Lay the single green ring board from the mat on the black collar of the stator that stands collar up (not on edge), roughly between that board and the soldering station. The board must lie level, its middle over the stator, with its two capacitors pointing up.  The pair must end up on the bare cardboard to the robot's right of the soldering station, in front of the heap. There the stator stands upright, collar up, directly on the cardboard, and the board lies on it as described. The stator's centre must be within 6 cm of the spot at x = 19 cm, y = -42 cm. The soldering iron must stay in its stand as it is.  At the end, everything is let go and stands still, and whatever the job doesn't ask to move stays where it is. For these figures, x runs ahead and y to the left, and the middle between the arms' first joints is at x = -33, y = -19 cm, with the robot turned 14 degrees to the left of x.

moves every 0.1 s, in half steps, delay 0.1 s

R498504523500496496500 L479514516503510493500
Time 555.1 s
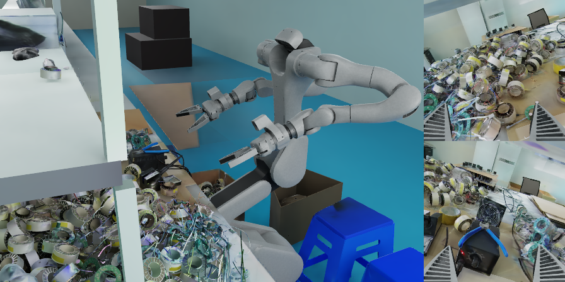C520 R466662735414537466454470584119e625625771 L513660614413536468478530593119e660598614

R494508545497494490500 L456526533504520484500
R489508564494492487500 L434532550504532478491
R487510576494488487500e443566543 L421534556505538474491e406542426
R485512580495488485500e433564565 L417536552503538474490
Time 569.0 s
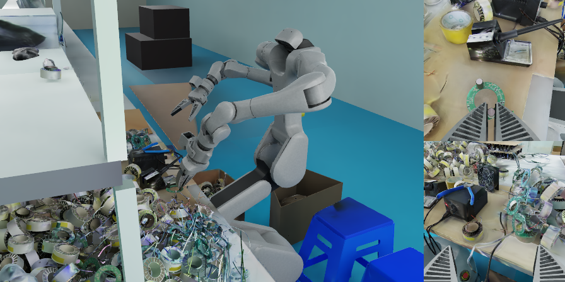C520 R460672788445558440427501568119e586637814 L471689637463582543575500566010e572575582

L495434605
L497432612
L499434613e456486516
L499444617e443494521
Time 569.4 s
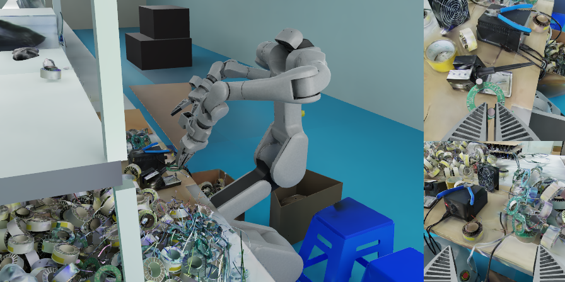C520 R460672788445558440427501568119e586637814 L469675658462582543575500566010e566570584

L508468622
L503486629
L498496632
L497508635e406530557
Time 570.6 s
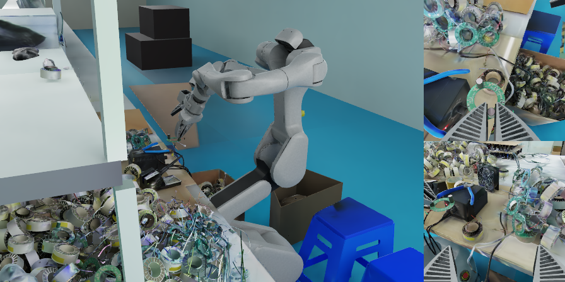C520 R460672788445558440427501568119e586637814 L462676731462582543575501566010e522581622

L468546569
L469542555
L472538545
L478534530e495528537
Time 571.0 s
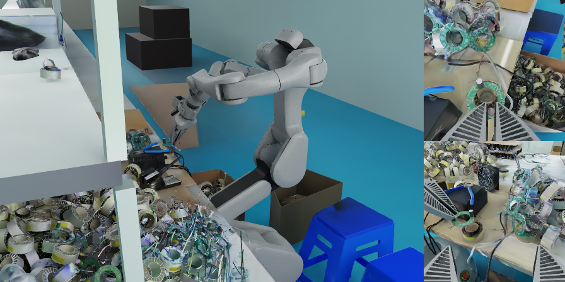C520 R460672788445558440427501568119e586637814 L455686742463583543576500565010e517586636

L484532520e497528525
L494528511
L495518507
L495508507
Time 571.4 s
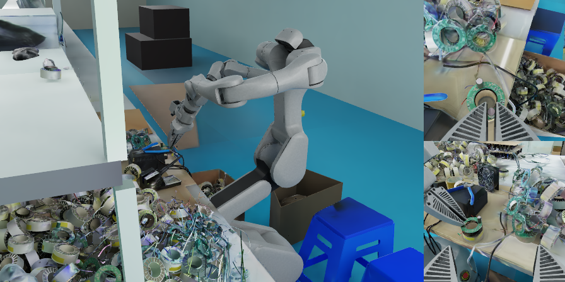C520 R460672788445558440427501568119e586637814 L452691745463582543576500565010e516590641

L498502506
hold
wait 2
L499502502
L498504499
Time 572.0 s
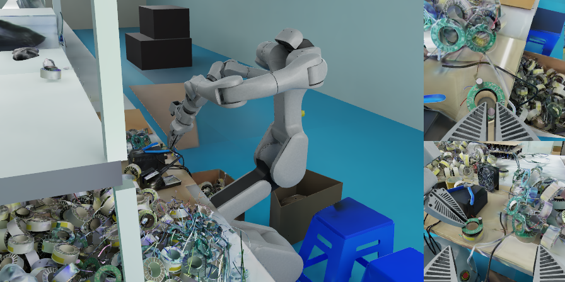C520 R460672788445558440427501568119e586637814 L452692746463582543576500565010e516590641

L501504498
hold
L499502497500500500520
L498502499500500500520
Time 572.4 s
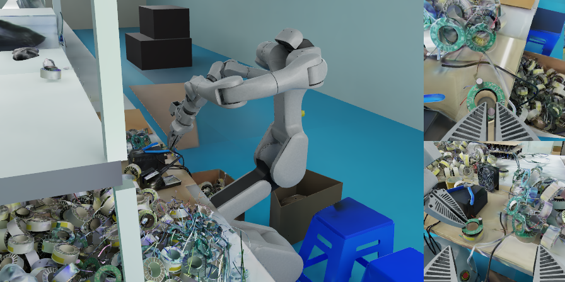C520 R460672788445558440427501568119e586637814 L452692746463582543576500565013e516591641

L500502500500500500512
L498500499
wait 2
L511478489
L521456478
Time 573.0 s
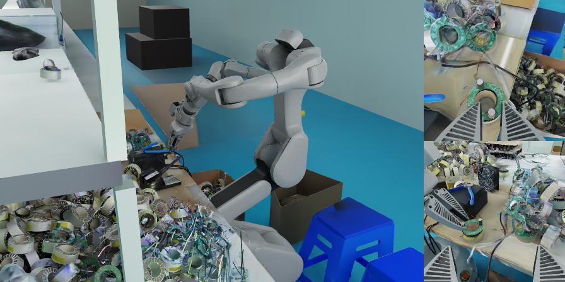C520 R460672788445558440427501568119e586637814 L452692746463582543576500565028e517590640

L539436465500500500521
L549426461500500500521
L542440467498500499523
L531456475497500501514e511496466
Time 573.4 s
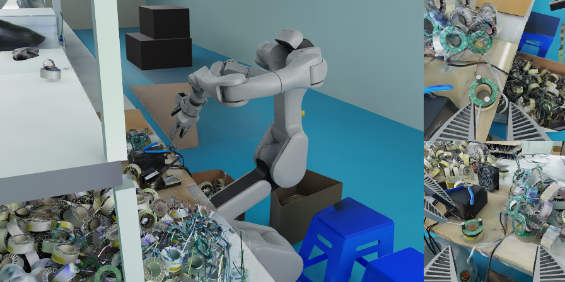C520 R460672788445558440427501568119e586637814 L460679740463582543575499566051e518587631

L516476487499500502506e507506481
L513500494
L507504498
L504502500
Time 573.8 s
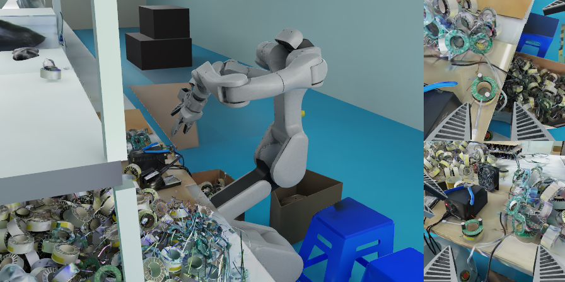C520 R460672788445558440427501568119e586637814 L462675738462582543575500566060e520586627

L504502500
L504502500
hold
hold
hold
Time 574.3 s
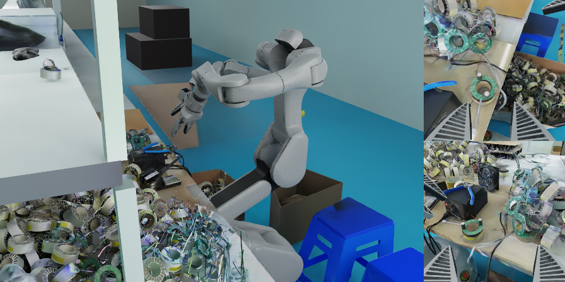C520 R460672788445558440427501568119e586637814 L462675738462582543575500566060e520586627

hold
hold
hold
hold
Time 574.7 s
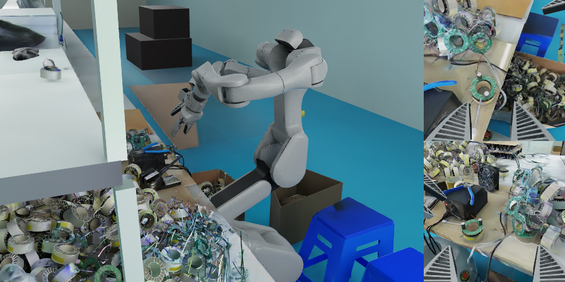C520 R460672788445558440427501568119e586637814 L463675738462582543575500566060e520586627

hold
hold
hold
hold
